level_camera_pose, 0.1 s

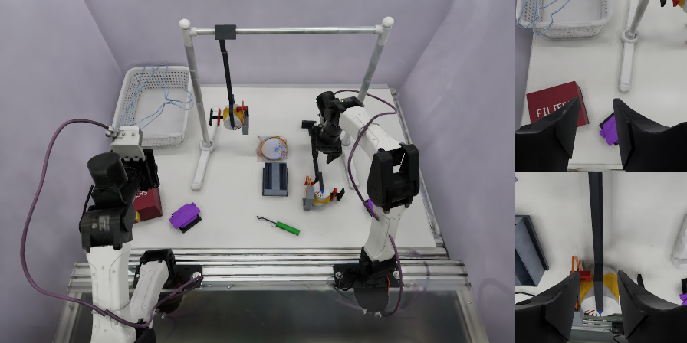R 216 858 541, -7 99 13, 100 7 -1, 42. L -284 662 395, -2 43 90, 100 0 2, 39. Camera 956, 0 87 50, 100 0 0
R554715385493599513600507499042 L429665349498543590600500502039

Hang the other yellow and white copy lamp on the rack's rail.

R554716385495599514600505499042 L429665349498543590600500502040
